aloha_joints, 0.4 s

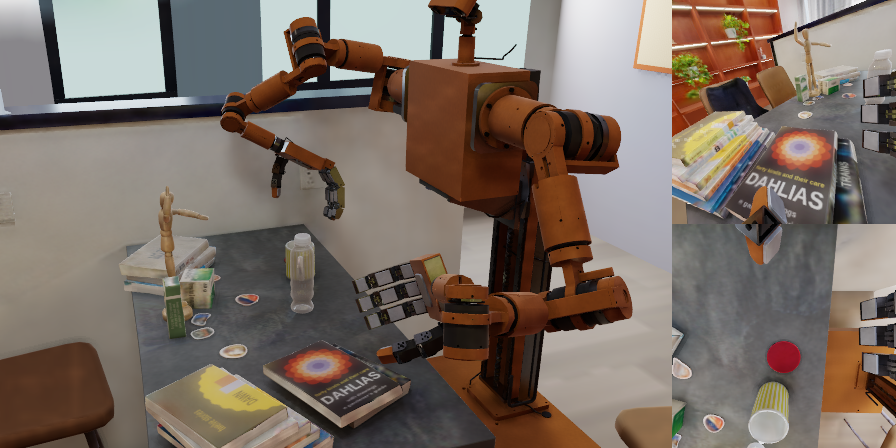R joints 10 105 39 69 30 111 130, 325 -426 147, 56 1 -83, 46 -83 31, 114, tips -129 -30 147, -225 -162 112, -203 -194 109, -175 -220 96. L joints -97 -54 -117 86 -105 -135 -22, 406 425 148, 93 1 -37, 12 -95 29, 121, tips -132 38 143, -216 178 107, -191 208 105, -160 232 94. Camera 847 1412 761, -32 -88 -34, -94 34 0
[-1.694, -0.936, -2.044, 1.501, -1.826, -2.352, -0.379, 1.00, -0.132, 0.038, 0.143, -0.216, 0.178, 0.107, -0.191, 0.208, 0.105, -0.160, 0.232, 0.094, 0.180, 1.840, 0.683, 1.211, 0.527, 1.943, 2.273, 1.00, -0.129, -0.030, 0.147, -0.225, -0.162, 0.112, -0.203, -0.194, 0.109, -0.175, -0.220, 0.096]

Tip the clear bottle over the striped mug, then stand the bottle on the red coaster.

[-1.694, -0.936, -2.044, 1.501, -1.826, -2.351, -0.378, 1.00, -0.132, 0.038, 0.143, -0.216, 0.178, 0.107, -0.191, 0.208, 0.105, -0.160, 0.232, 0.094, 0.184, 1.853, 0.809, 1.186, 0.604, 1.906, 2.259, 1.00, -0.129, -0.030, 0.147, -0.226, -0.162, 0.111, -0.204, -0.195, 0.108, -0.175, -0.220, 0.096]
